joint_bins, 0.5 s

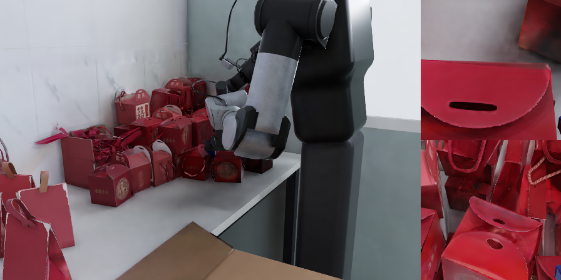R joints -10 -8 -8 -138 -13 87 -93, 440 -240 244, 81 8 -58, 12 -99 4, 103. L joints -16 16 -39 -111 27 66 108, 299 -79 72, 27 -61 -74, -91 -41 1, 99. Camera -323 1074 483, 50 -83 -25, -85 -52 0

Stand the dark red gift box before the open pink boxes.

128 128 128 128 128 128 128 255 119 135 117 133 130 117 115 200
